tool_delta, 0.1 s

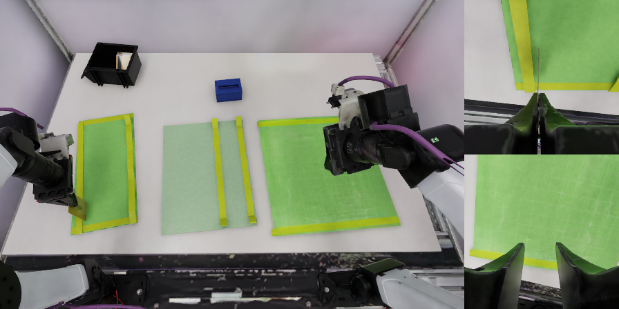R 237 539 260, -14 86 50, 96 0 28, 35. L -387 635 195, -1 100 9, 98 -1 21, 0. Camera 709, 1 89 45, 100 -1 0

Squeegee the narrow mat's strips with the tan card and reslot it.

R500500500500500500501 L500497501500500500499
